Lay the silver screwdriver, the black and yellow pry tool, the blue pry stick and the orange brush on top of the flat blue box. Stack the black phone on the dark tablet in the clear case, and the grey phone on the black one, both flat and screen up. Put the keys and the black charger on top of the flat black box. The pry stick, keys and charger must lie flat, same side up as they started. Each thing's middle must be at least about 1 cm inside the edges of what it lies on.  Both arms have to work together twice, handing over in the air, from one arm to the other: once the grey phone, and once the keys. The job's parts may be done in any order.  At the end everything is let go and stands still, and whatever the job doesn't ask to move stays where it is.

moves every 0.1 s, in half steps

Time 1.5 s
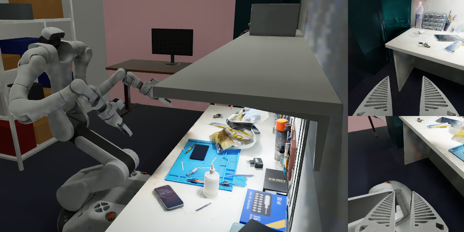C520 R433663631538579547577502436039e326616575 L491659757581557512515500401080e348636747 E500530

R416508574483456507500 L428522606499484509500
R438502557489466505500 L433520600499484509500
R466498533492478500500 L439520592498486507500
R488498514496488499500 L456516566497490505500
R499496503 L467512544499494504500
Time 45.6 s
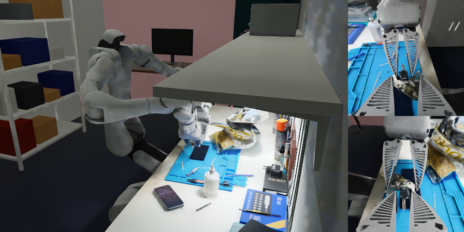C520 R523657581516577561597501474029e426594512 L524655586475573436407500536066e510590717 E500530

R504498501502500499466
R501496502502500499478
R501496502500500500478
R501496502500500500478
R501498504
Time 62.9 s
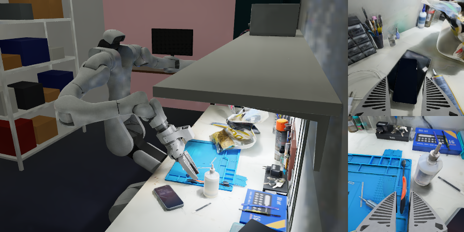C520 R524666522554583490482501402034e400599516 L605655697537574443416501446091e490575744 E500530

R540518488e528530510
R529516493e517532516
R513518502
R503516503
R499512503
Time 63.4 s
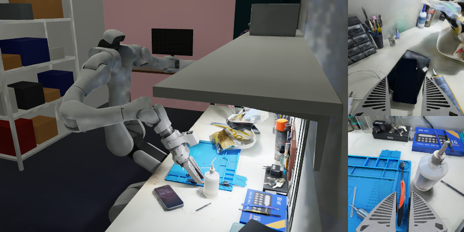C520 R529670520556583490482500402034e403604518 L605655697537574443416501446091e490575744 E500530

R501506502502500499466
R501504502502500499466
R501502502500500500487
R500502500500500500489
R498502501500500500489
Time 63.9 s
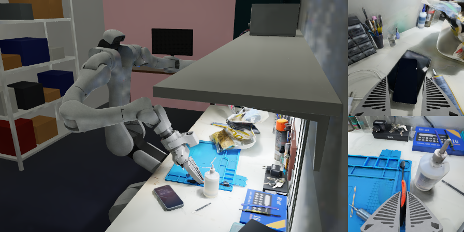C520 R529670520556582490482501402012e403604518 L605655697537574443416501446091e490575744 E500530

R499502503500500500489
R499500503
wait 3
R501478502
R501454502
R523440507
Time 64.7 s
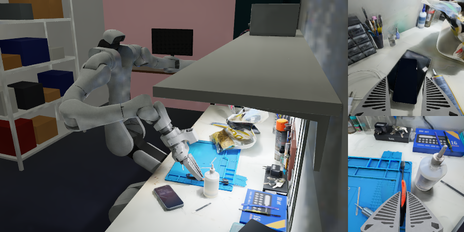C520 R528666522555583491481501402012e405603517 L605655697537574443416501446091e490575744 E500530

R543440516
R558440520498498494490
R570438516498498492490
R578454514e575486493
R589458504e582484495
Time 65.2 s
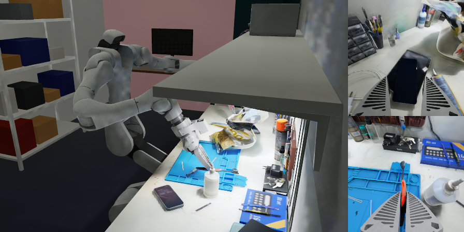C520 R541658527555583491483500401012e420601516 L605655696537574443416501446091e490575744 E500530

R605450480500504494490
R607458475
R606464457501504496490e593474511
R601470448501504497490e590460508
R589468416499508498490
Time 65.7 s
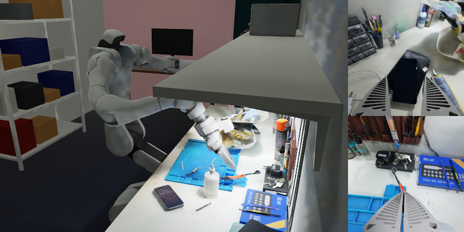C520 R564653517555583489480501402000e441597518 L605655696537574443416501446091e490575744 E500530

R573478404500508500500
R545494394500508500500
R526502389500508500500
R500500500500500500500
R500500500500500500500
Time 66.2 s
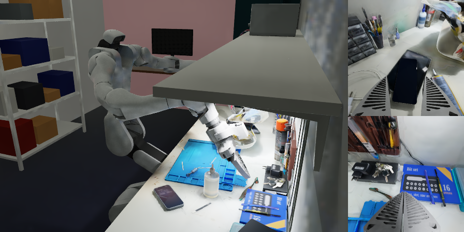C520 R572653500554583487476500403000e451592520 L605655696537574443416501446091e490575744 E500530

R502510487
R499502475
R501496497
hold
hold
R491498492500502500500 B501499506
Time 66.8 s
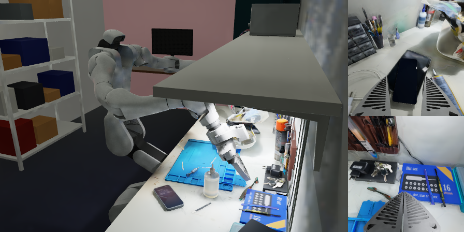C520 R572654498554583487475500403000e451592520 L605655696537574443416501446091e490575744 E500530

R483498484500504500500 B501499511
R478498484500506500500 B501499516
R478498484500506500500 B501499519
R479498485502506499500 B501499520
R479498485501506498500 B501499519
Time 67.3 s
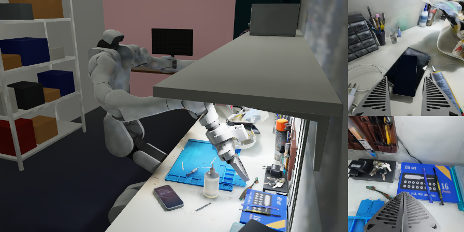C520 R571654497553584486475500403000e450593516 L602655701539574445418501443091e485575744 E500530

R479498483499506498500 B501499519
R477500483500506500500 B501499519
R479498483502506500500 B501499519
R479496482501506498500 B501499520
R479496482500508498500 B501499520
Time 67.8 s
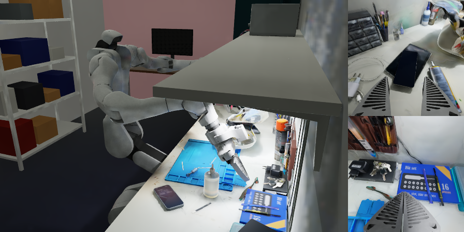C520 R571654497553583486475500403000e449593512 L598655707542574447421501439091e479575744 E500530

R478500482500508500500 B501499519
R478498484502506500500 B501499519
R478496484502506498500 B501499519
R478498482500506498500 B501499519
R478500482500506500500 B501499519
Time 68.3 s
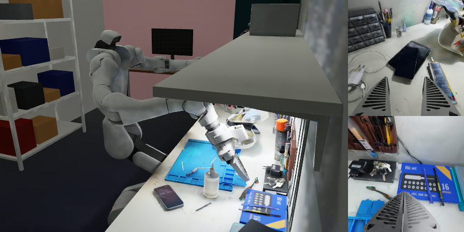C520 R571655497553583486475500403000e449593507 L593655712544574449424501435091e473575743 E500530

R479498483500506500500 B501499519
R479496483500506500500 B501499519
R488498490 B501499514
R497496494 B501499509
R502494500
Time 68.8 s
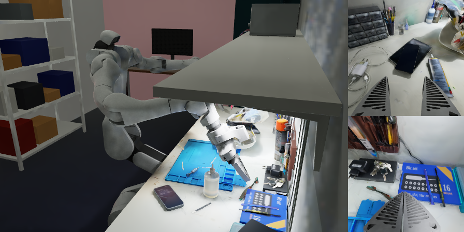C520 R572655498553584487477499403000e450593504 L589655716546574451426501432091e468575742 E500530

R502494500
R504494500
R504494501
R502496502
hold
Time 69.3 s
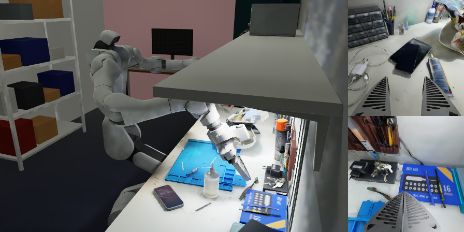C520 R572654498553584487476500403000e450593504 L589655716546574451427501432091e467575742 E500530

hold
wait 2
R502502502502494498536
R503502506504486498536
R500504500500484500525
R498506498498484502505
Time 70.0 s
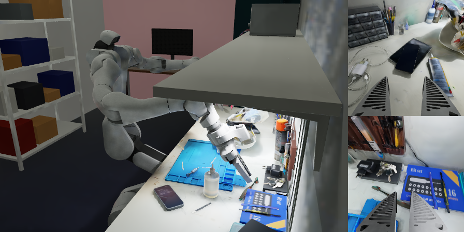C520 R573654500556583494486502401035e449592503 L589655716546574451427501432091e467575742 E500530

R498508502498482502500
R499506504498480500500
R499506504498478500500
R499508504498476502500
R500506504498478502500
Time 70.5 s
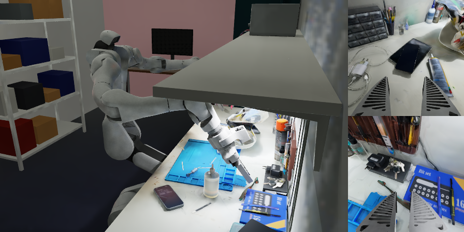C520 R574656503556583505505502400035e449589502 L589655716546574451427501432091e467575742 E500530

R502502502498478500500
R502502504498476498500
R504500503498476498500
R506500503498476500500
R506500503500476500500
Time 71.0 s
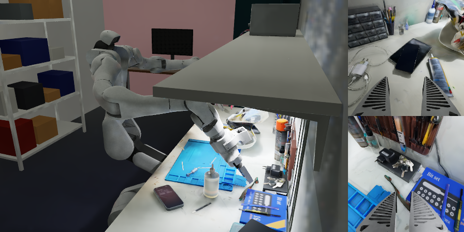C520 R574657505553583516528501404035e449586501 L589655716546574451427501432091e467575742 E500530

R509498507500474498500
R509502509500470498500
R509502511500468498500
R511500511500468498500
R512504513498468498500
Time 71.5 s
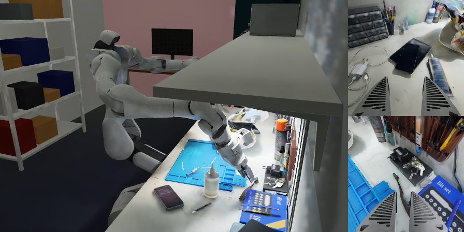C520 R575659508547583530553501415035e454585503 L589655716546574451427501432091e467575742 E500530

R512508515498466498500
R510514517500466498500
R512514517500470498500
R512522515500478500500
R512530515500482500500
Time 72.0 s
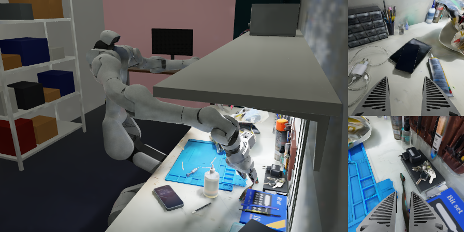C520 R577663512539582542572500431035e464587509 L589655716546574451427501432091e467575742 E500530

R505522509498490500500
R500508504
R498504498
R495506495
R495506495
